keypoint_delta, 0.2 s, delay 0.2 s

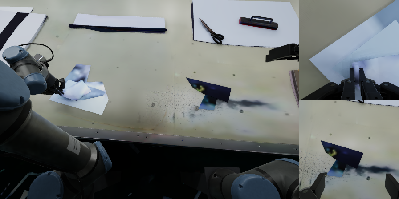R 396 347 299, 3 88 47, 100 -3 0, 88. L -503 725 386, 0 100 1, 82 -1 57, 9. Camera 757, -1 90 43, 100 1 0

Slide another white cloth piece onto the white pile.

L501501499511500508487501492
